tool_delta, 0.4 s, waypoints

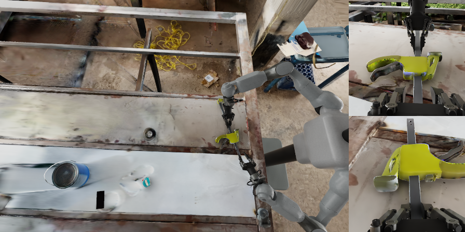R 419 1335 420, 16 72 -67, -97 -1 -23, 18. L 472 1283 205, -22 44 87, 97 2 24, 42. Camera 1343, 0 93 36, 100 0 0

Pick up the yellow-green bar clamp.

R498499503501500501482 L493500516498502499499
